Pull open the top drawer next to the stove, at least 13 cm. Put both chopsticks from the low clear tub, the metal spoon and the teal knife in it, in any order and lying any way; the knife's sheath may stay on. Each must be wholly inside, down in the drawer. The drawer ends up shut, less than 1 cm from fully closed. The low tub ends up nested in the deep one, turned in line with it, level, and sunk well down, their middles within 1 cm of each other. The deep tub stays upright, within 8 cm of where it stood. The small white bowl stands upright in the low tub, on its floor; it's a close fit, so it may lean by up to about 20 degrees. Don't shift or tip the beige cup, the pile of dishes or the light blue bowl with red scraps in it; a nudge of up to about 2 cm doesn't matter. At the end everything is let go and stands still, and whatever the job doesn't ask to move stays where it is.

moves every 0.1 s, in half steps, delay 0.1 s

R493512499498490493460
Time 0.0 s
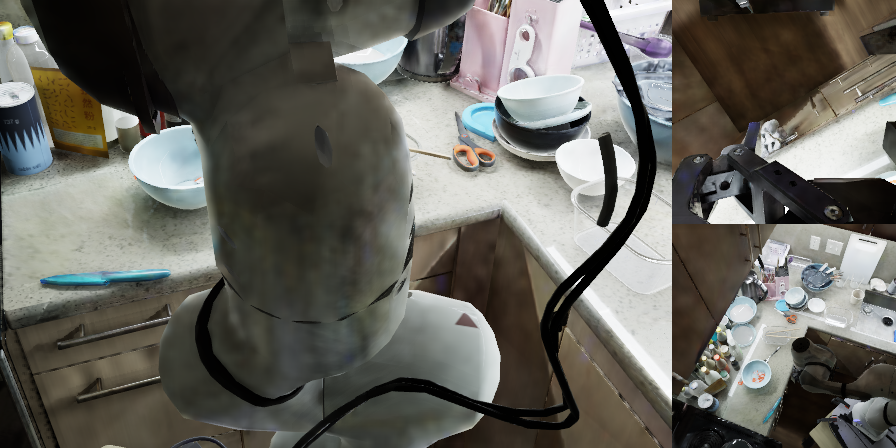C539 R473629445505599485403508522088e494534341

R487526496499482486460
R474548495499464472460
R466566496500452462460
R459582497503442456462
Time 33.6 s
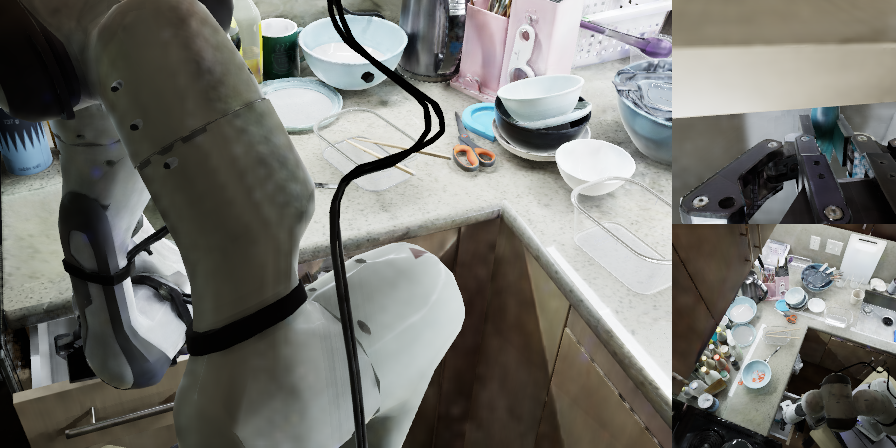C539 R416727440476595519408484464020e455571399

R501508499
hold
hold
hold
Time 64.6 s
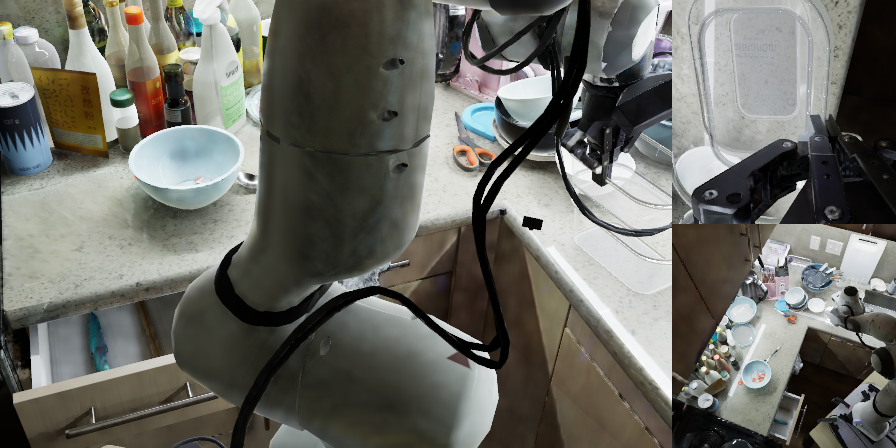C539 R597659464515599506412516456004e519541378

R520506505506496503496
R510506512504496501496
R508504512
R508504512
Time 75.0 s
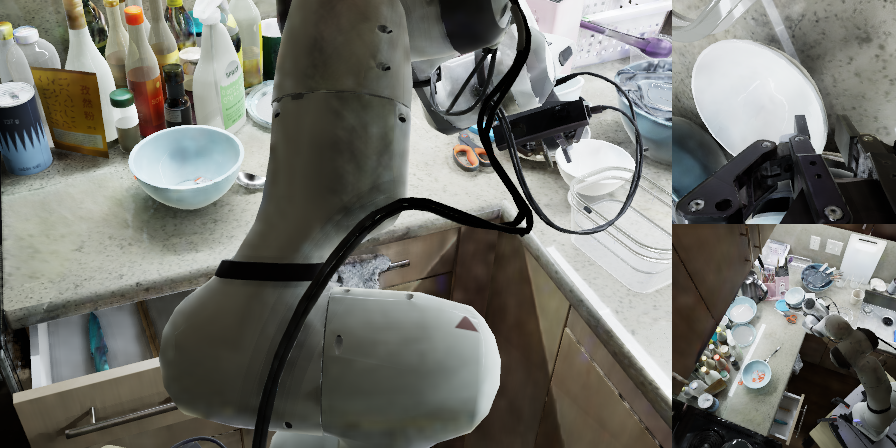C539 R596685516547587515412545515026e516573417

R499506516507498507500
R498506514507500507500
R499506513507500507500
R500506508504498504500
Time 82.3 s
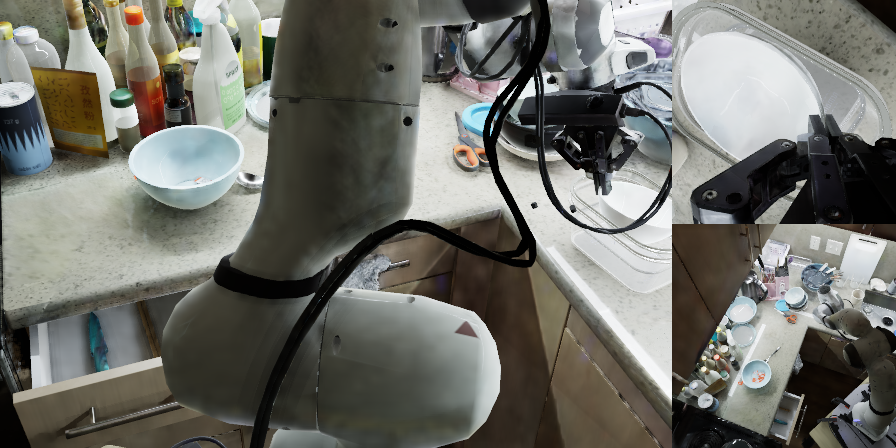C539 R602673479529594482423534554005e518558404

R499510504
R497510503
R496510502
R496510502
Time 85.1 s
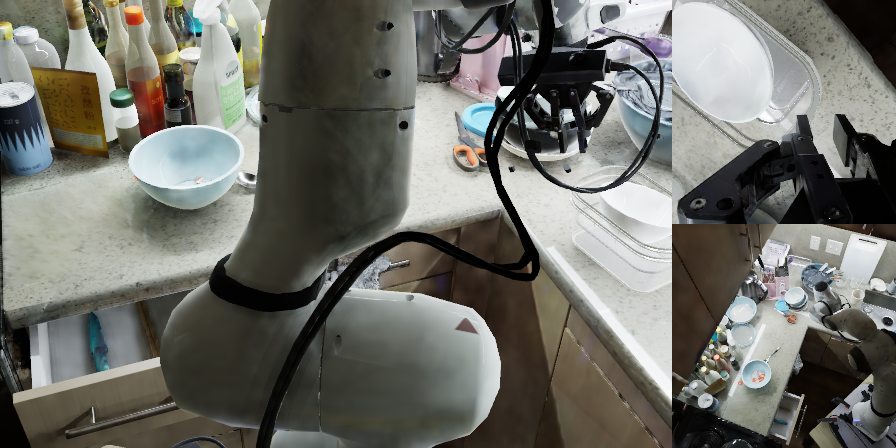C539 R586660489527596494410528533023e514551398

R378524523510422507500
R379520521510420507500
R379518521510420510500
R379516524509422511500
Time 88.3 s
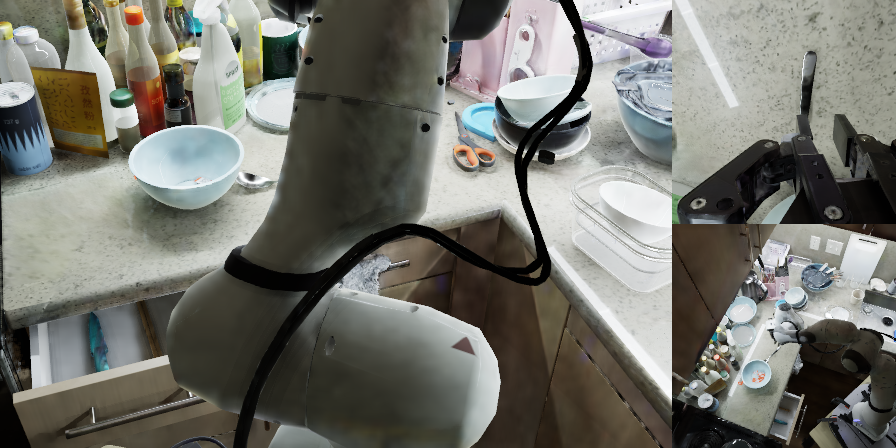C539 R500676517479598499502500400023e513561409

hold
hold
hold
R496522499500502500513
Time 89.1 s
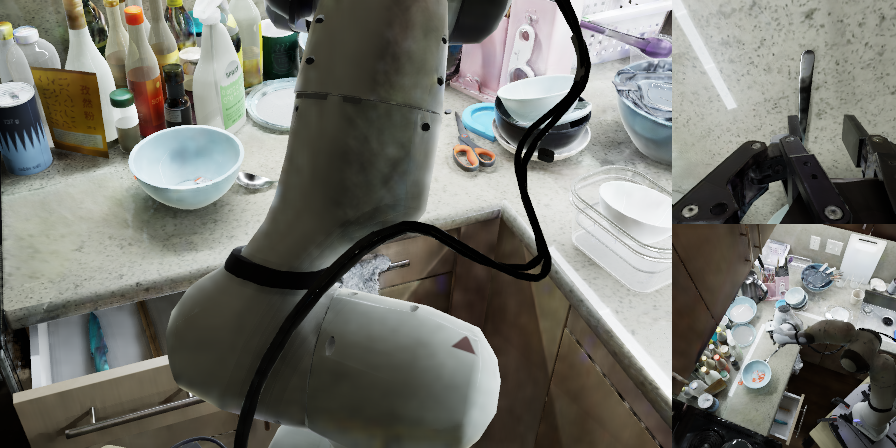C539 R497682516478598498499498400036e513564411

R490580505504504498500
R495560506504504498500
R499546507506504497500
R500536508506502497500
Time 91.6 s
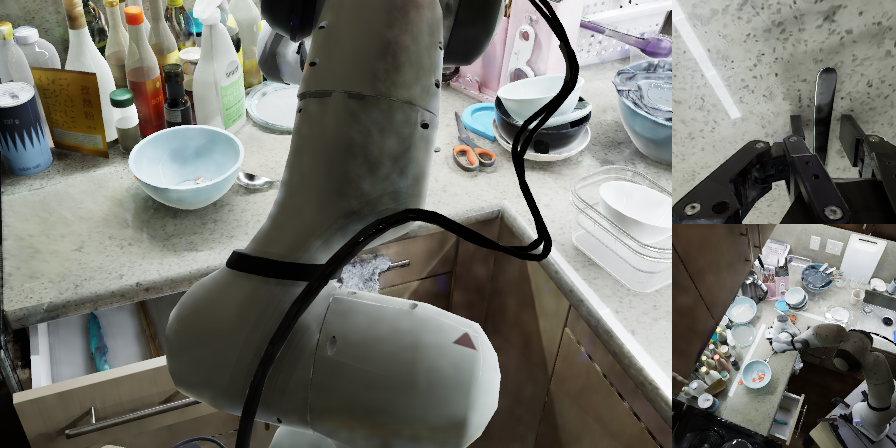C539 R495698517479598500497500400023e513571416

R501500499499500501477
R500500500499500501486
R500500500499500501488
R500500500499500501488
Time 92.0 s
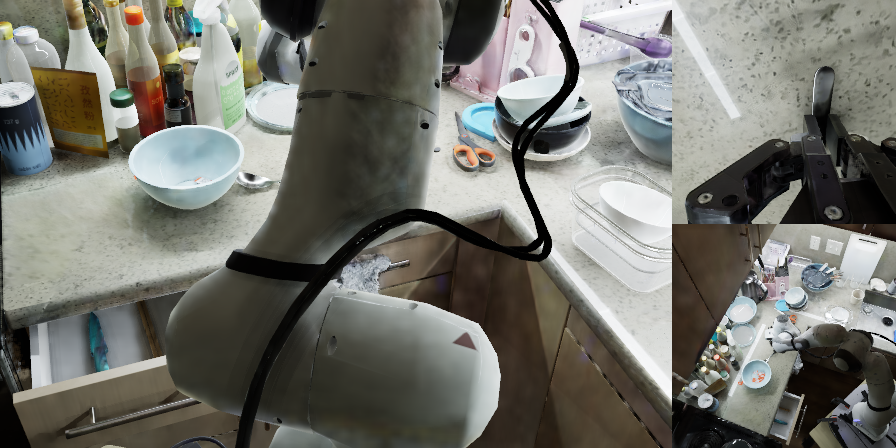C539 R495698517479598500497500400012e513570416

R500500500499500501488
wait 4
R519488506
R536474514
R546448521
R548426525
R533392517503498500490
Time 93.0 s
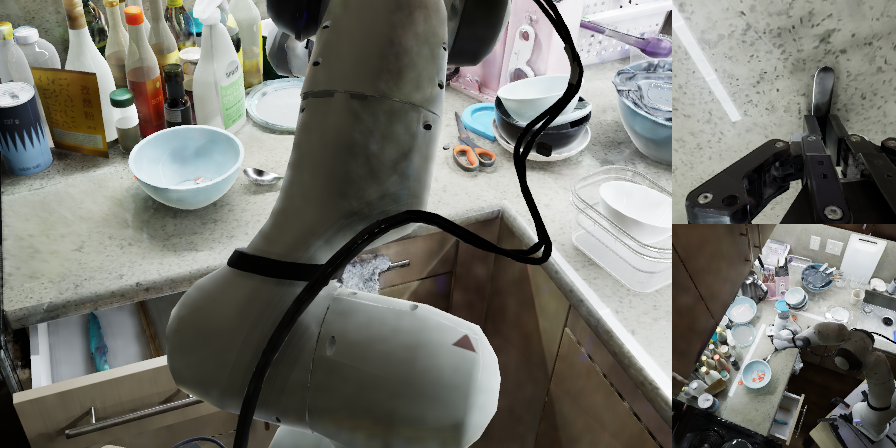C539 R501694518479598500495498400012e514569415

R517366505503498500490
R480366460504510496490
R450376418504522490490
R425404373502534486490
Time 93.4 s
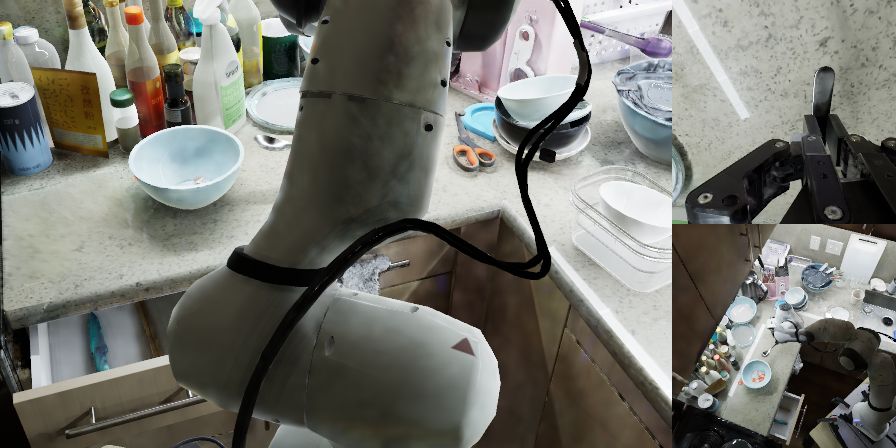C539 R502677518481598502491500400012e513561408

R412424345502542483490
R409446331502546480490
R413460326503548479490
R421478326505548477490
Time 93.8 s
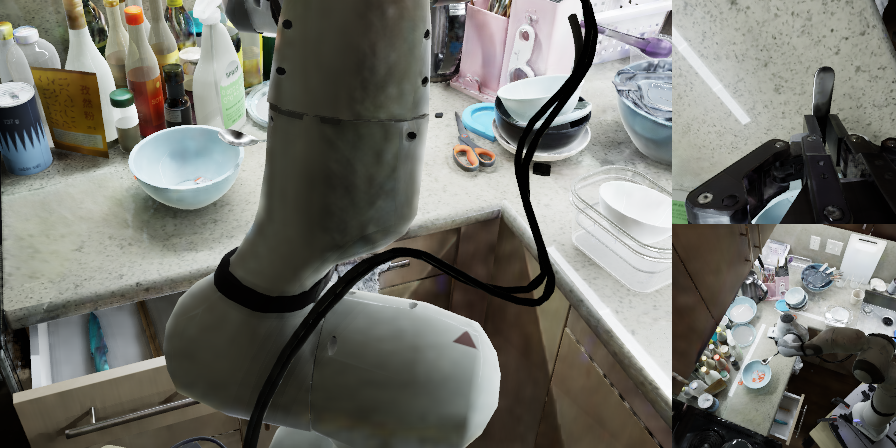C539 R487668497489599502470498405012e505547392

R426490330505548474490
R427498334505548474490
R425504340505548477490
R424508347503548479490
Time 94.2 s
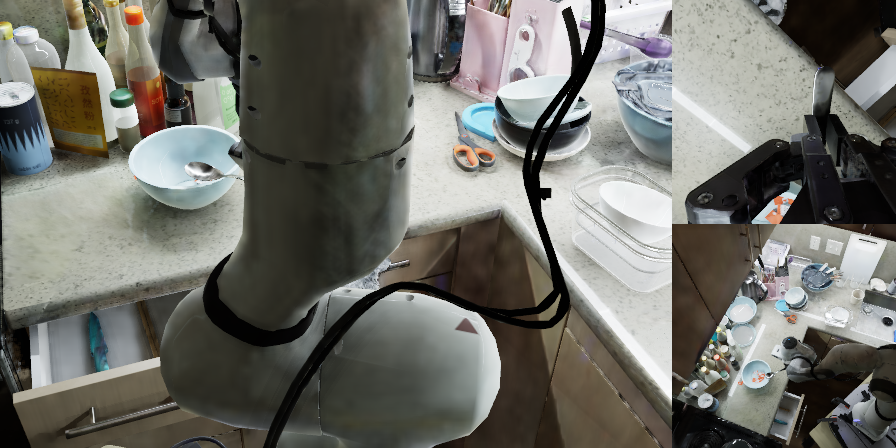C539 R474670472501600500447500415012e497539377

R424512350503548479490
R424518356502546480490
R424522358502544480490
R425530360498544482490
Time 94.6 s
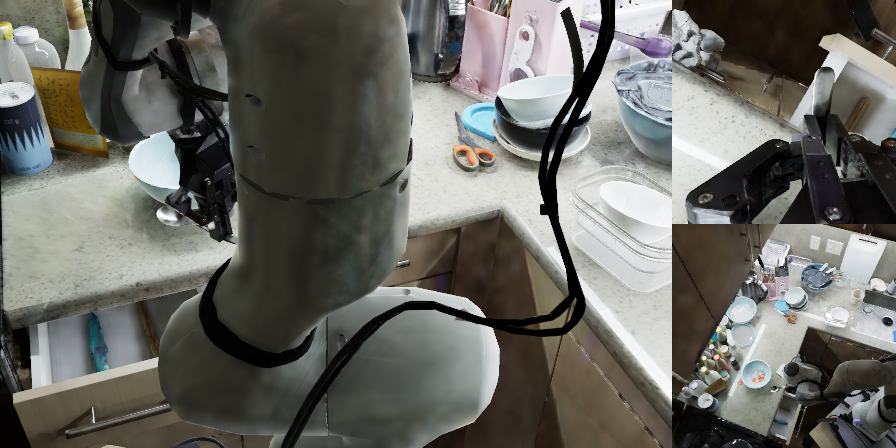C539 R460674448510599495428504430012e492536367

R426536363498544482490
R427546367497544483490
R424554370495542485490
R428558381492538488490
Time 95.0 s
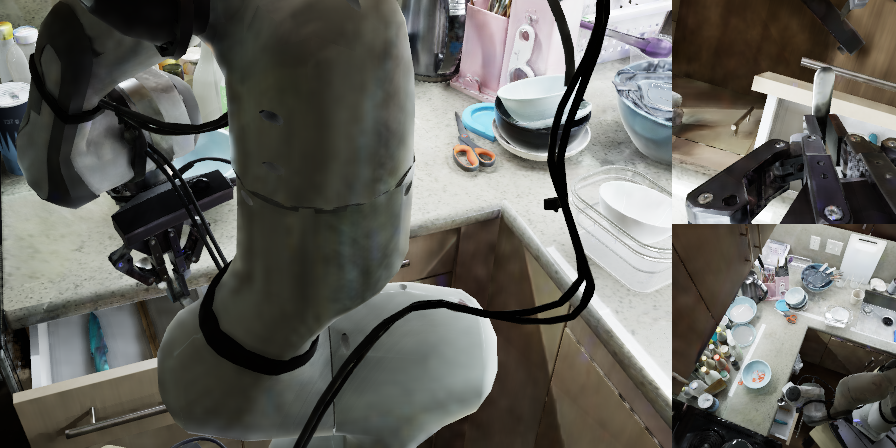C539 R449682426517598489415509448012e489536365

R428562392490536490490
R439554419491530495490
R448546441493524496490
R461530469497516500490
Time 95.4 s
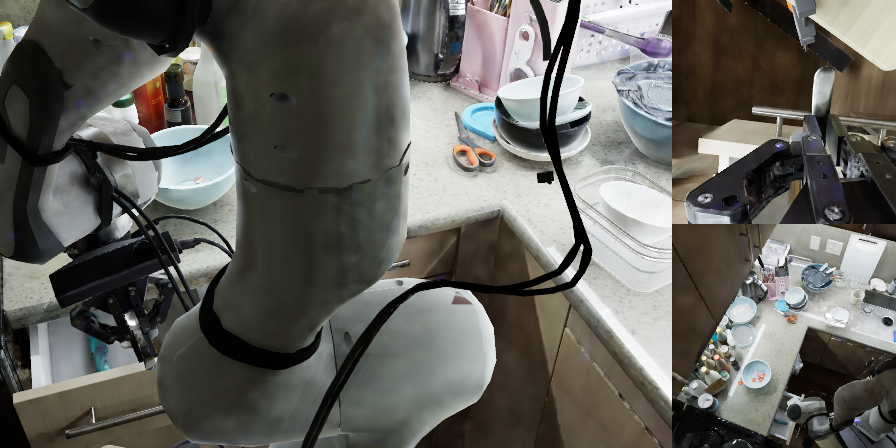C539 R443690411521596482409513461012e486537368

R467516491500508503490
R470506505502504504490
R472502510
R474500511
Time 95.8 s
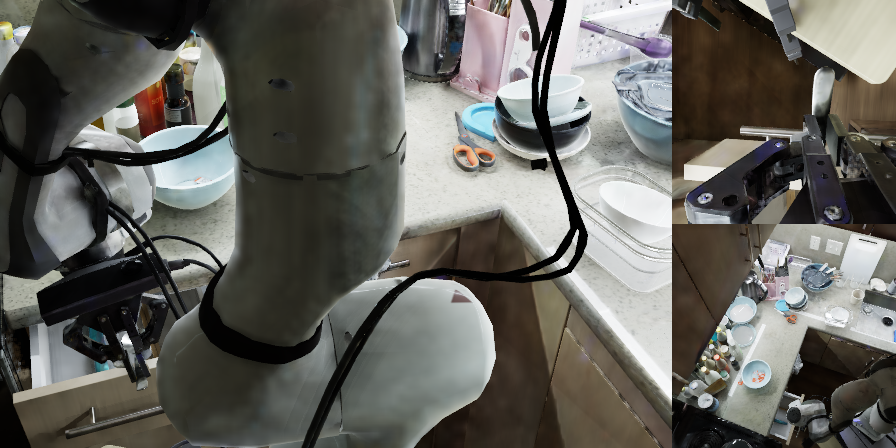C539 R442692409521596480408513463012e485538371

R475500509
R478500506
R486502503
R492502500
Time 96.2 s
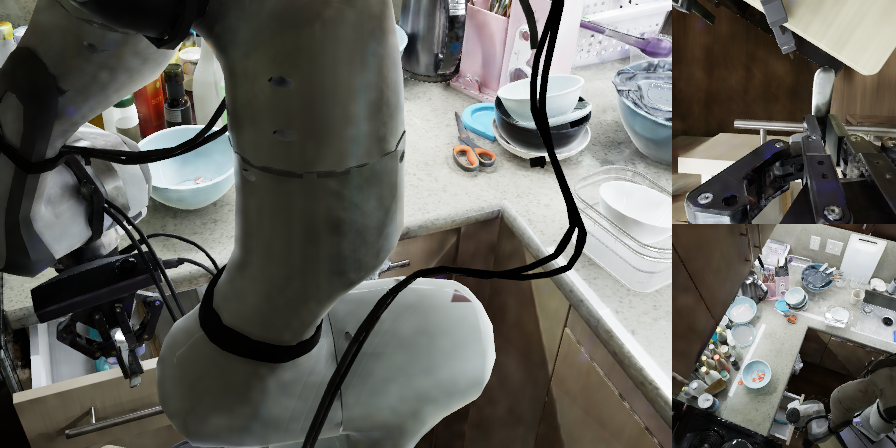C539 R439692410520596481407512464012e485539372

hold
hold
hold
hold
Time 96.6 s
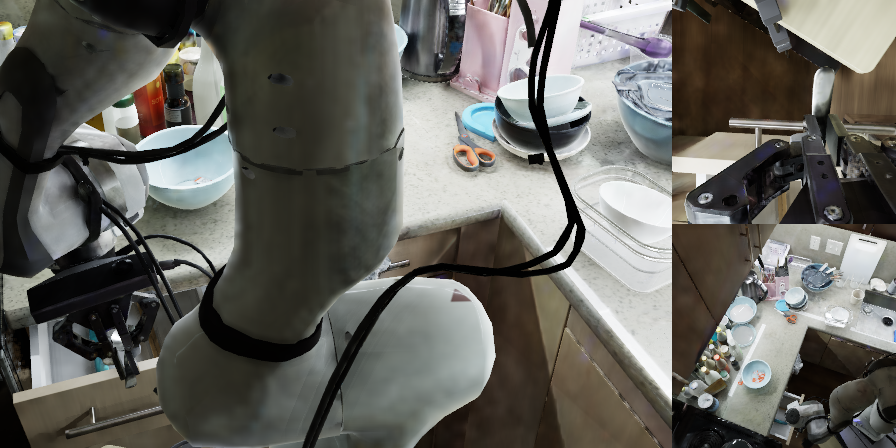C539 R438692410519596481407511464012e485539374

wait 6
R497510521499500501490
R489520541499502504490
R478534567497502506490
R471548585496502507490
R465558593495504509490
R461564595493504510490
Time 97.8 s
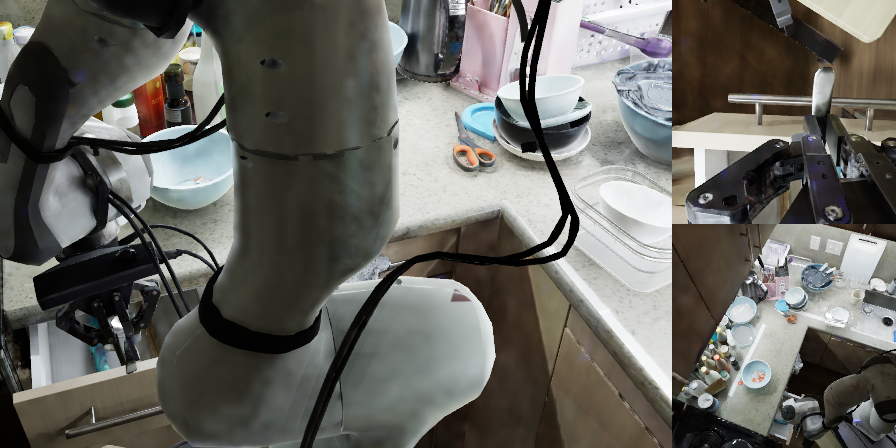C539 R435695420516597482407509464012e484543381

R462564591499504513490
R462564588505504515490
R469556575511502518490
R475550562516502521490
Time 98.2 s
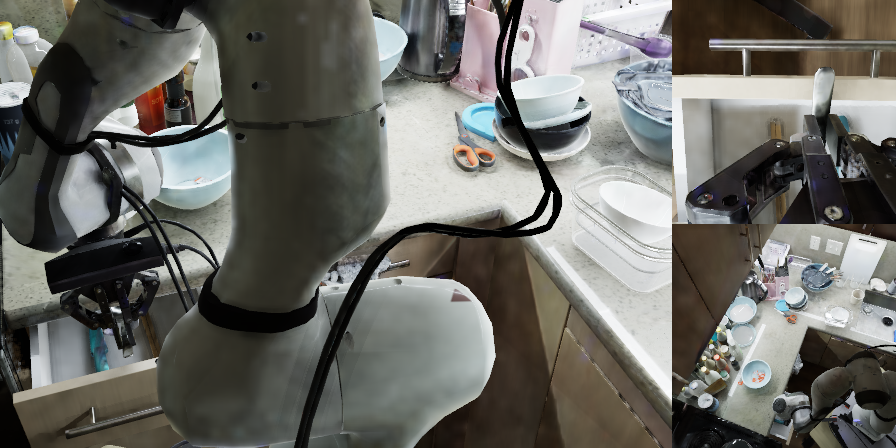C539 R430703433509598484406503466012e483549393

R482542549519502521490
R489538539522502520490
R495538526522500518490
R498540514522500518490
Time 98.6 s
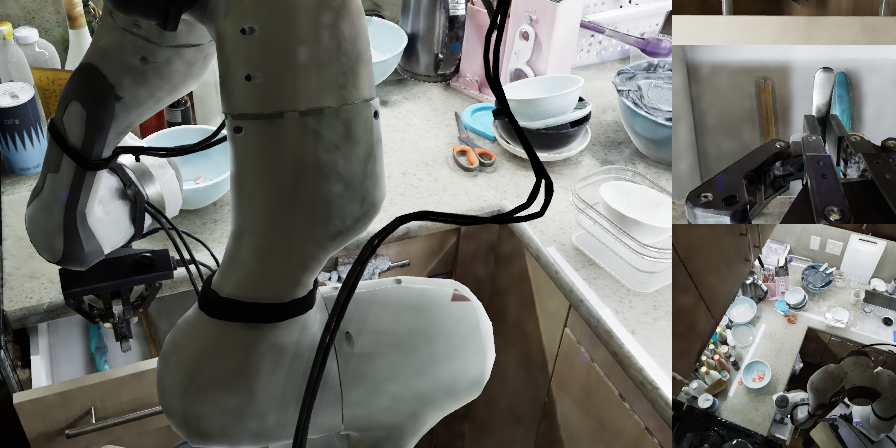C539 R427709441497600495406496467012e482554399

R499544507519500515490
R499546504517500514490
R500550503516500512490
R501554501515500511490
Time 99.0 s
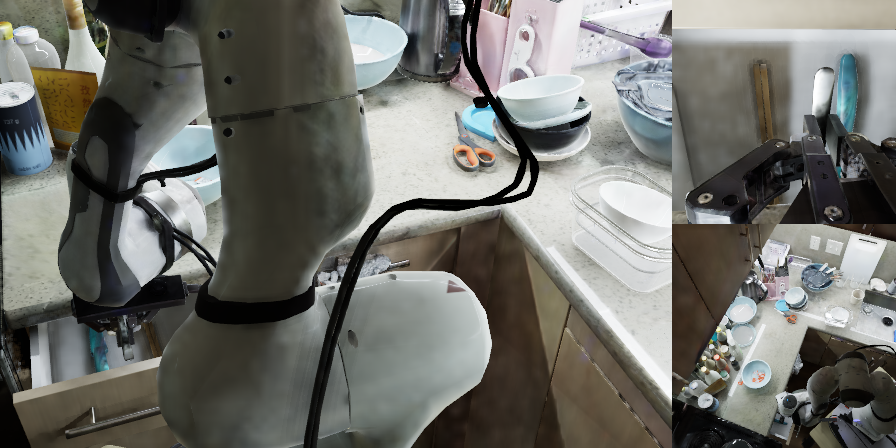C539 R426715443489599505406491466012e477558401

R503558500513500509490
R504560498513498509490
R506558500512498508490
R506556500510498507490
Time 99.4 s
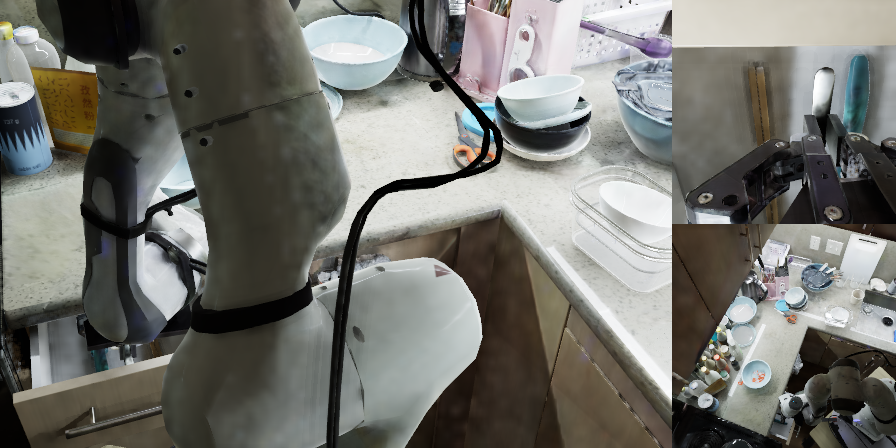C539 R425723443483598512407488465012e469564403

R507540501507500504490
R506526505
R505512510
R505504513
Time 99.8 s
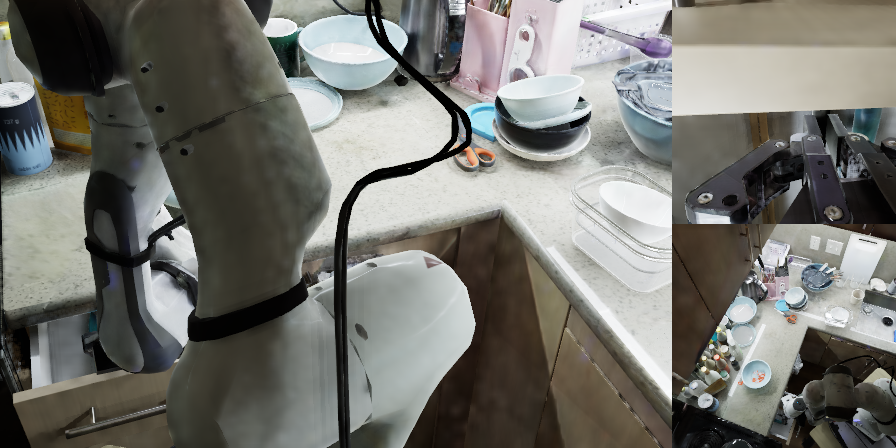C539 R425728442481597514408487464012e463568404

R505502513
R506502511
R505502507
R503504503
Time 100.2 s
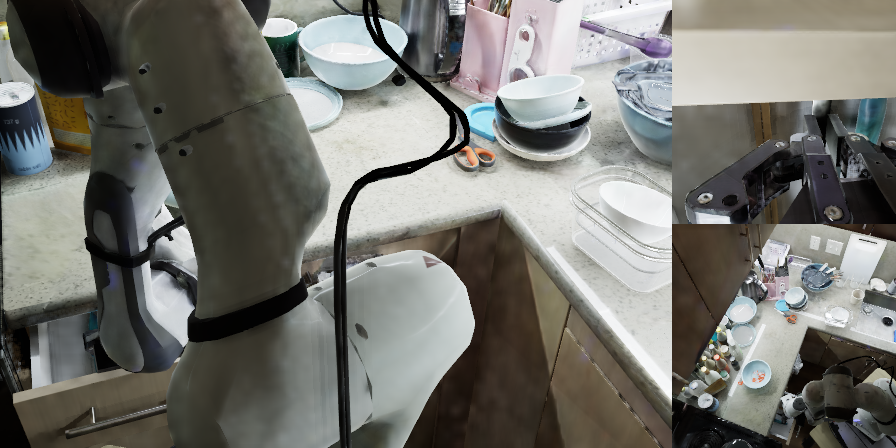C539 R426728443481597515407488465012e463569404

hold
hold
hold
hold
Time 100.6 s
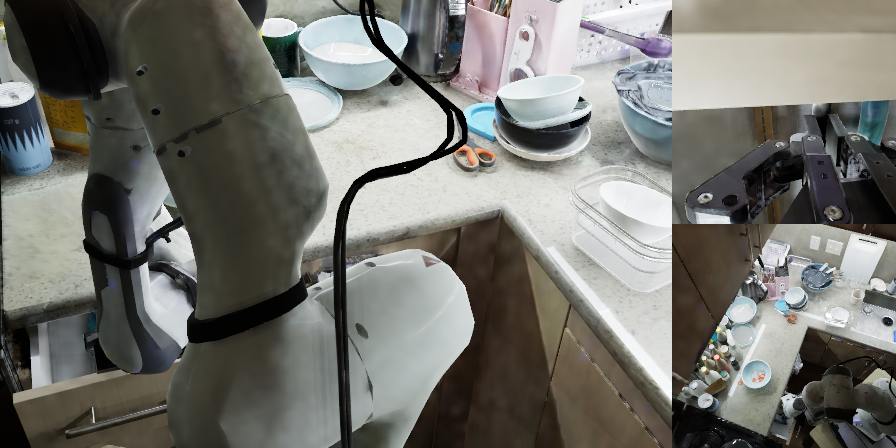C539 R426728443482597515407488465012e462569404

hold
hold
R500498500500498500524
R500498500500498500524
R500498500500500500523
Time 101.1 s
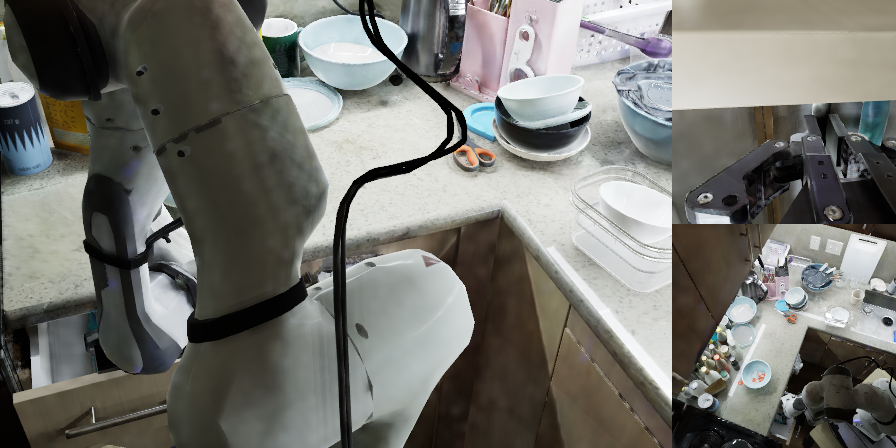C539 R426728443482597515407488465021e462569404

R500498500500500500515
R501500499500500500506
hold
hold
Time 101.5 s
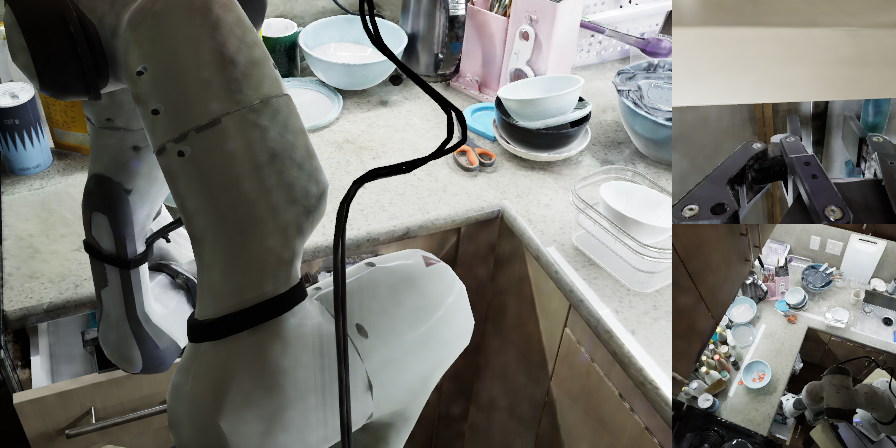C539 R426728443481597515407488465036e463568403

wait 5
R505472494501500499500
R511446491501502496500
R519408485501502493500
R526374478502502489500
R536354468501504484500
R542344457499506483500
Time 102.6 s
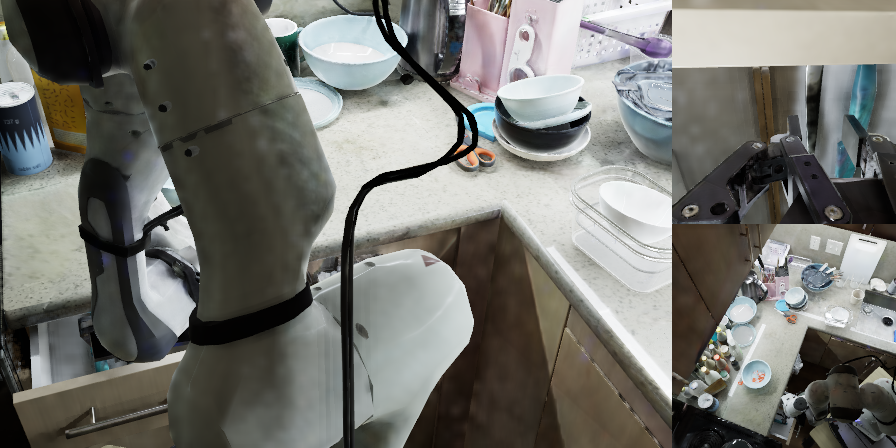C539 R427717443483597517407490465036e467560396

R552366426491516481500
R559394399481526477500
R562434375471536478500
R562464366465542479500
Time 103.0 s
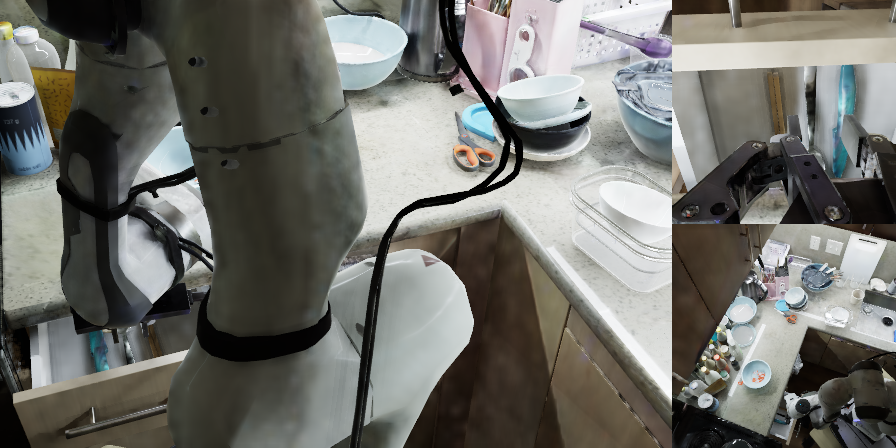C539 R432702432494599511403497474036e476546383

R562496372465542481500
R559516378464540483500
R549538403471532487500
R538552426478524491500
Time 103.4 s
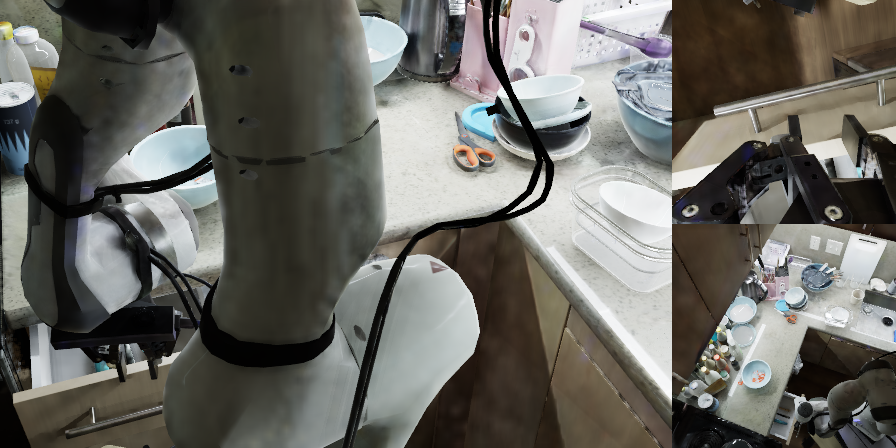C539 R439704414502600494400502494036e479543379

R526568451487516493500
R514584467490512496500
R505586480494510497500
R502584489497508497500
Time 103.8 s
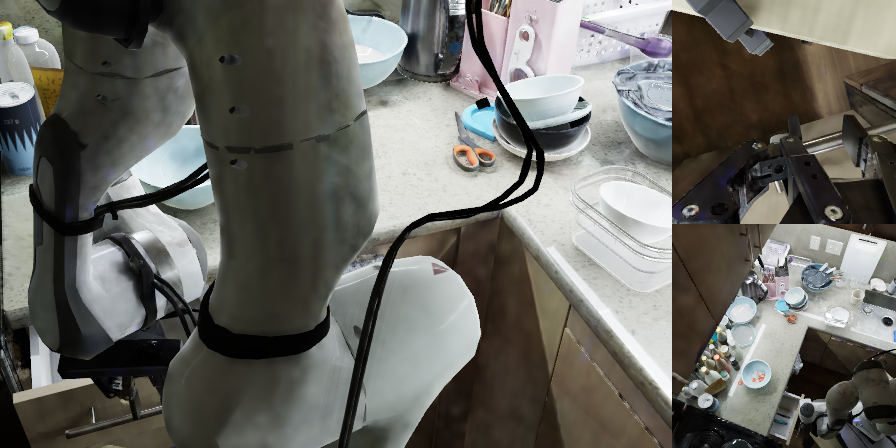C539 R444714407504599488400504498036e476546384

R496558499
R490536505
R488516508
R489506509
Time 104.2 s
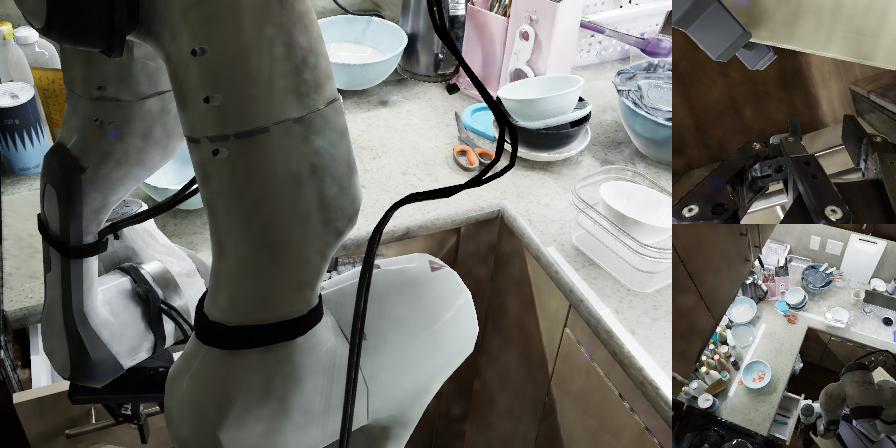C539 R444721405504599486400504500036e471552390

R490500507
R492500506
R493500505
R497502503
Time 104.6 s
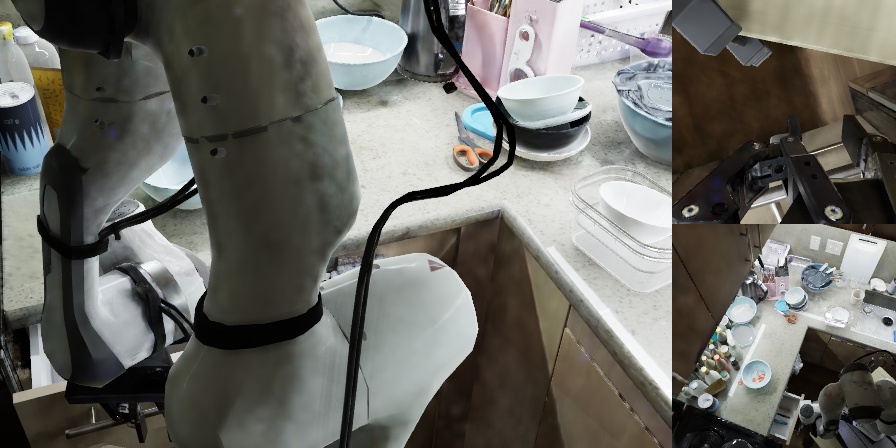C539 R443721406504599487400504501036e471552390

hold
hold
hold
hold
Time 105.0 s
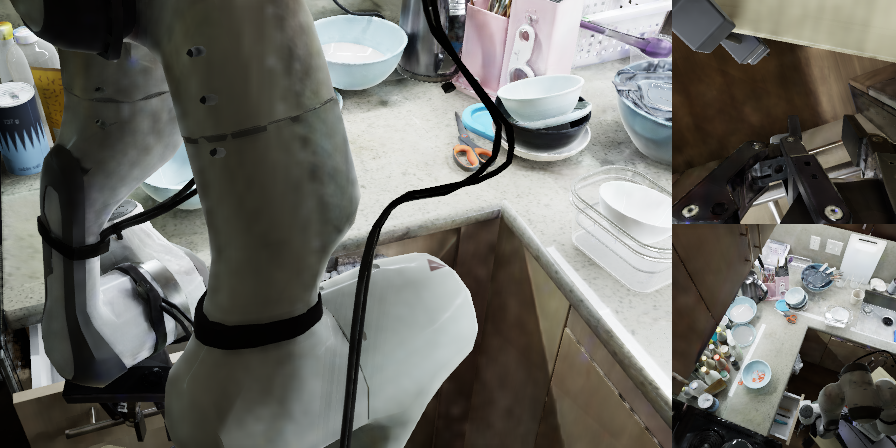C539 R443721407504599487400505501036e470552391

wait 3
R496500510501498501500
R491500524504500501500
R487502537509500503500
R485504546512500505500
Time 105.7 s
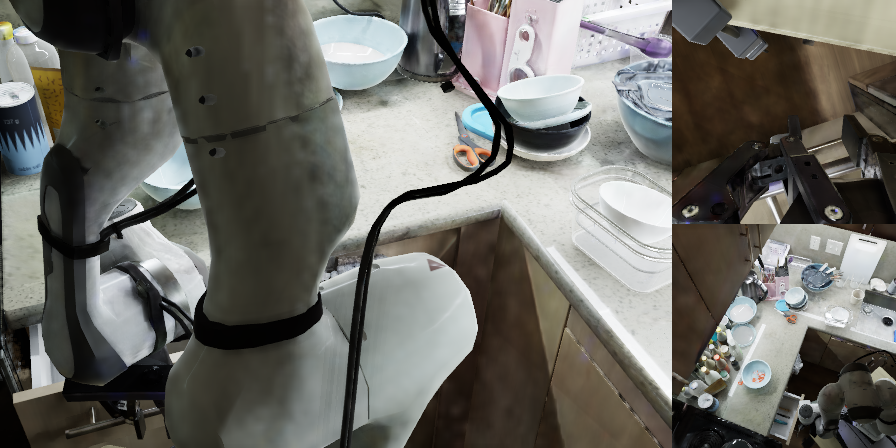C539 R442721409504599489400504501036e470553391

R477506557519500506500
R469508578527502512500
R463510596533502514500
R459510606537502516500
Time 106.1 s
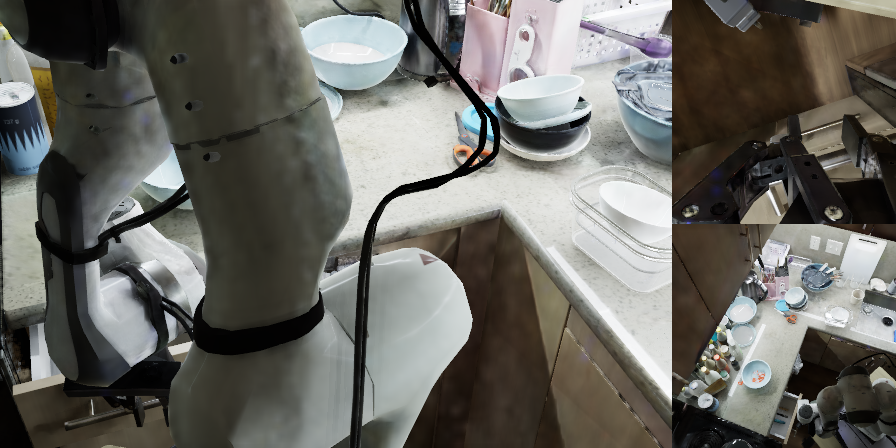C539 R440722416502600498400502501036e466555390

R457510611537502516500
R457512611537500516500
R457512608537500516500
R459512609537502516500
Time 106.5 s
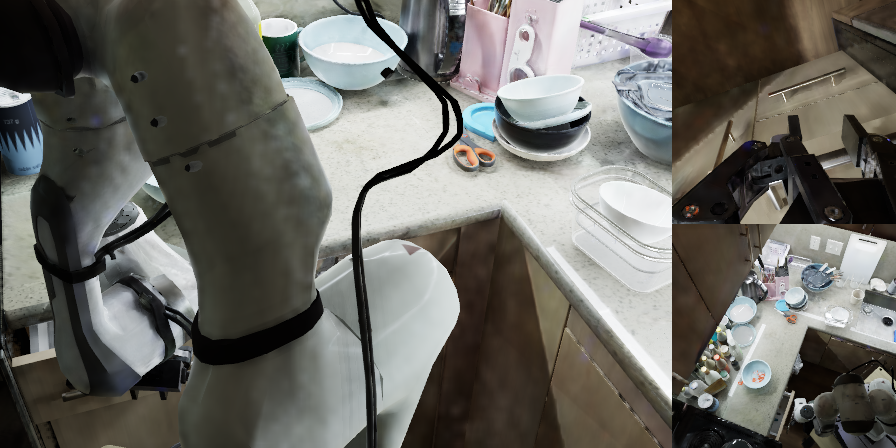C539 R436723429495599514400495500036e458560389

R461510603534502513500
R463508599533502512500
R468506588527502509500
R473502579523500508500
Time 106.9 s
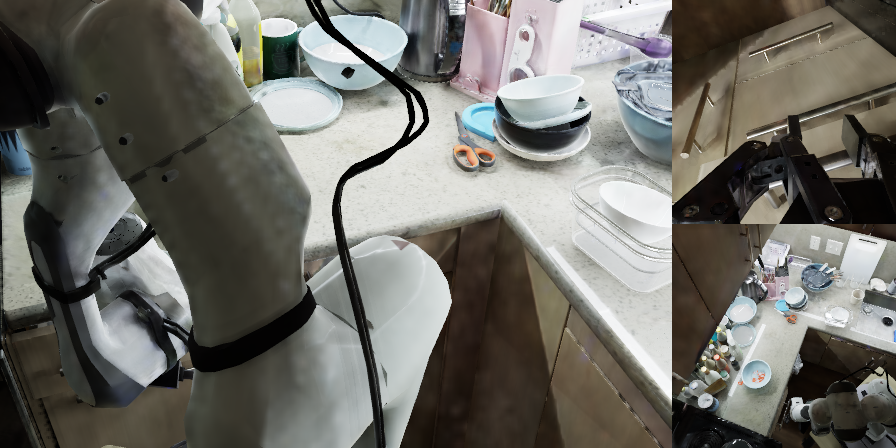C539 R431725440490596527400490499036e451566390

R480500566517500505500
R484496559514500505500
R486494553513502504500
R489492550512502505500
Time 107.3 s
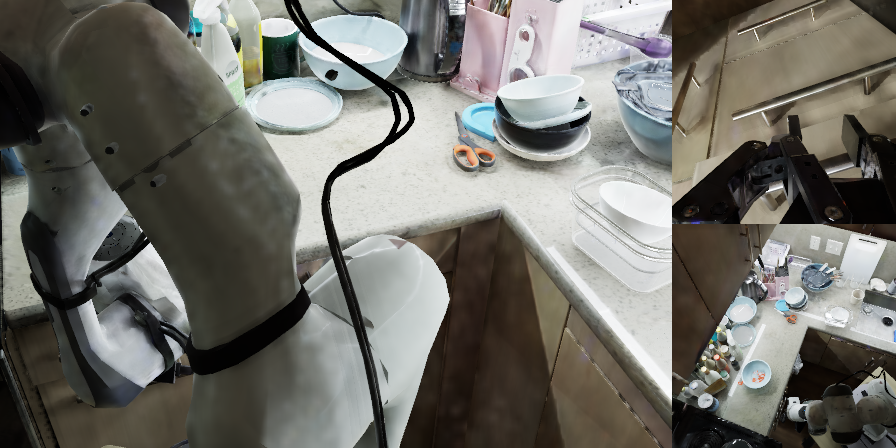C539 R429726446489594531401489499036e449570391

R492492541510500504500
R493492534510500504500
R495492528509500503500
R498492526509500503500
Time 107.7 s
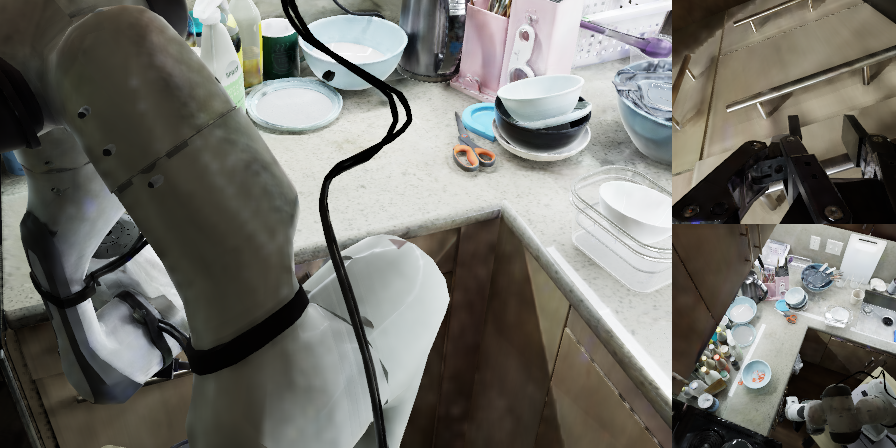C539 R428726448489594533401488499036e448571392

R499490524507500504500
R498490523507500504500
R499490521506500503500
R499492518
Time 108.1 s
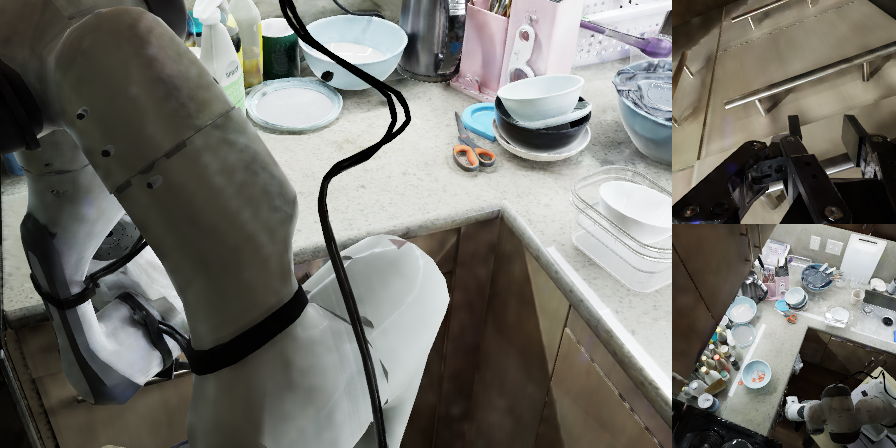C539 R428726449488593534401488499036e448571392

R499494513
R500496506
hold
hold
